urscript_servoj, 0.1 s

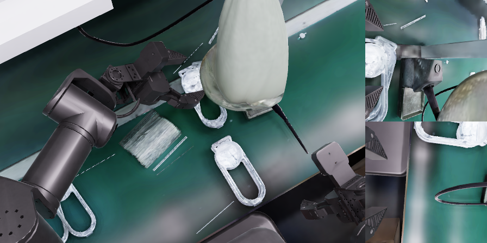R joints 73 -33 -43 -159 -92 68 -44, 103 -320 50, 20 -1 -98, 8 -100 2, 81. L joints -69 5 -92 -52 46 11 -40, 486 -211 56, -1 -77 -64, -100 3 -2, 90. Camera 146 11 1051, 25 -14 -96, -49 -87 0
servoj([1.2755, -0.5681, -0.7579, -2.7810, -1.6040, 1.1807, -0.7598]) # right
rq_move(62) # right
servoj([-1.1982, 0.0898, -1.6123, -0.8992, 0.8104, 0.1945, -0.6908]) # left
rq_move(42) # left

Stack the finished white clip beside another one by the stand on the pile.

servoj([-1.1772, 0.0447, -1.6144, -0.8117, 0.7984, 0.1614, -0.7100]) # left
rq_move(40) # left
